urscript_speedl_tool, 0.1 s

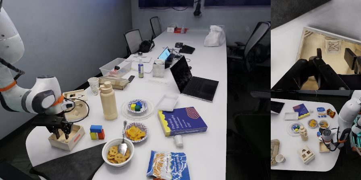R -416 617 540, -4 99 -12, -100 -3 6, 46. Camera 677, -2 53 85, 100 4 0

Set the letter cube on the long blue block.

speedl(in_tool([-0.002, 0.000, 0.048, 0.00, 0.00, 0.00]), a=5)
rq_move(122)
